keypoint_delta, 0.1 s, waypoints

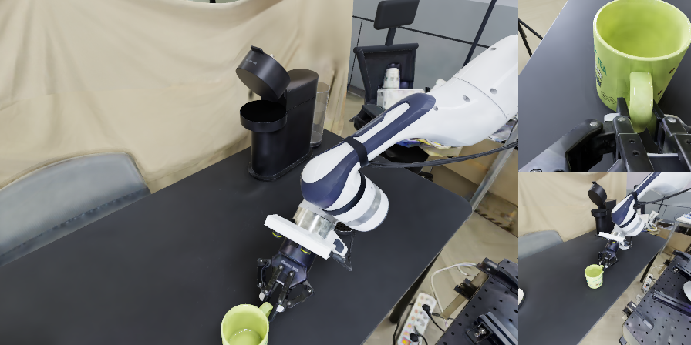R 16 611 308, -49 55 -67, -81 0 59, 18. Camera 663, 0 63 78, 100 0 0

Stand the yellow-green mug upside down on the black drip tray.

R482440476514554550542554529
